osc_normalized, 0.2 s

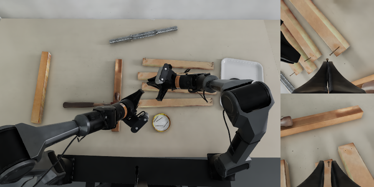R 339 -47 68, 26 78 -57, 94 -33 -2, 9. L 234 20 100, 44 -36 -82, -52 64 -56, 1. Camera 1 4 851, 34 -1 -94, -2 -100 0

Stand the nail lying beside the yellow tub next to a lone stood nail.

[-0.030, -0.009, 0.006, -0.002, 0.049, -0.090, 0.84, 0.110, 0.013, 0.030, -0.177, 0.051, 0.141, 1.00]
